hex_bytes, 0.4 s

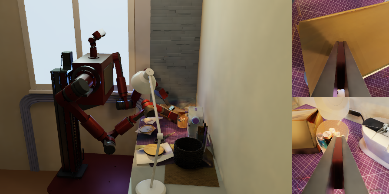R 207 753 1684, 72 50 48, 55 1 -84, 0. L 162 748 1910, 55 84 2, 27 -16 -95, 0. Camera 852, 0 34 94, 100 0 0

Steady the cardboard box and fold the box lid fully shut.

80383A7EA800800800FFF7B97F48377F08157FCFED
